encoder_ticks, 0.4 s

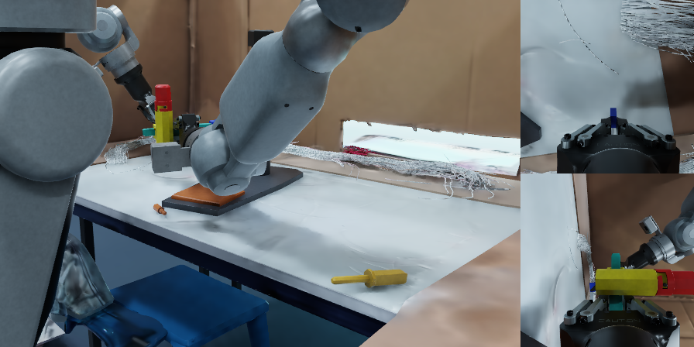R joints -18 60 -77 81 -41 -10 40, 376 152 101, 42 91 0, 0 0 100, 20. L joints 2 -22 63 -91 94 -24 1, 502 315 46, 45 -28 -85, 34 93 -12, 9. Camera -270 -672 272, 71 66 -24, 68 -73 1
1848,2735,1171,2974,1578,1940,2505,20,2070,1799,2761,1017,3116,1771,2062,9

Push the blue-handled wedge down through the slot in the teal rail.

1848,2735,1171,2975,1578,1940,2505,0,2181,1898,2696,829,2633,2010,2224,0
